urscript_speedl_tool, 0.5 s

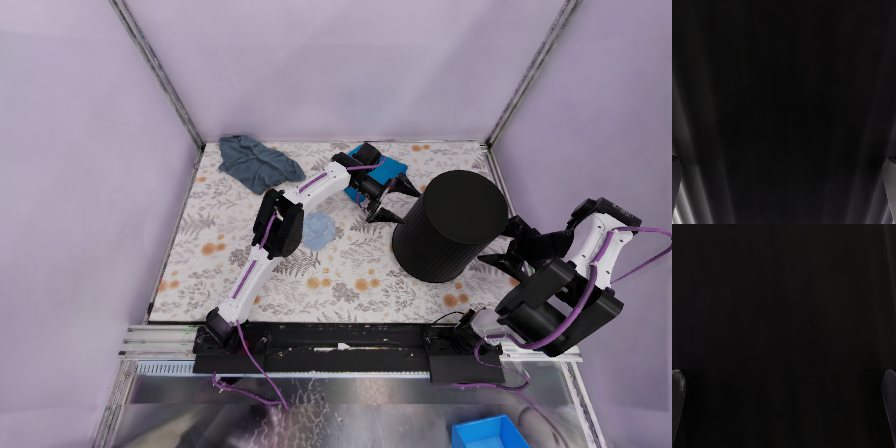R 373 667 319, -43 87 24, -51 -1 -86, 89. L 186 673 435, 81 34 -48, 54 -10 84, 89. Camera 859, -2 87 50, 100 2 0

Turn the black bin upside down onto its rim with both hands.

speedl(in_tool([0.052, -0.008, 0.044, 0.01, 0.11, 0.00]), a=5) # right
rq_move(0) # right
speedl(in_tool([0.071, 0.003, 0.005, -0.03, 0.07, -0.06]), a=5) # left
rq_move(0) # left
